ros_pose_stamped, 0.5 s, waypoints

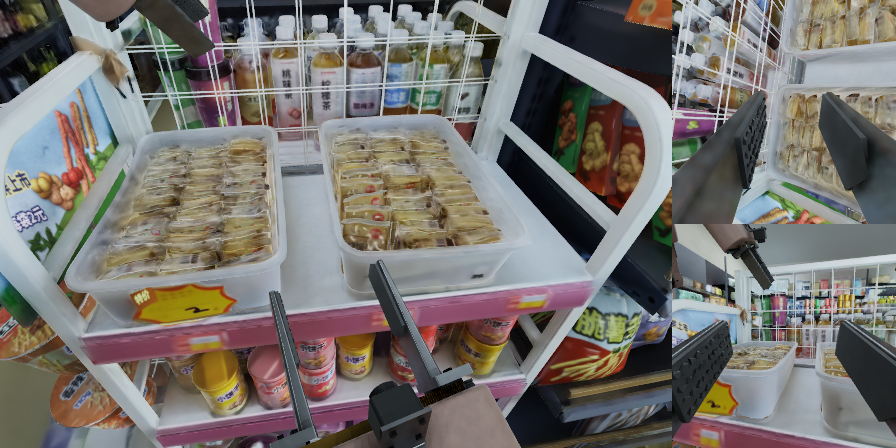R 403 -127 133, 47 82 33, 87 -50 0, 71. L 500 131 255, 65 7 -76, -50 -72 -49, 35. Camera 275 -234 345, 59 48 -65, 63 -78 0
right_pose: {position: {x: 0.4028, y: -0.1272, z: 0.1326}, orientation: {x: -0.502, y: -0.290, z: -0.704, w: 0.410}}
right_gripper: {position: 0.0706}
left_pose: {position: {x: 0.5004, y: 0.1307, z: 0.2551}, orientation: {x: -0.874, y: 0.341, z: -0.308, w: 0.161}}
left_gripper: {position: 0.0352}

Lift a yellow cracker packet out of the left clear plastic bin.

right_pose: {position: {x: 0.4024, y: -0.1246, z: 0.1327}, orientation: {x: -0.498, y: -0.288, z: -0.707, w: 0.411}}
left_pose: {position: {x: 0.3824, y: 0.0517, z: 0.1515}, orientation: {x: -0.920, y: 0.372, z: -0.117, w: -0.042}}
left_gripper: {position: 0.0354}
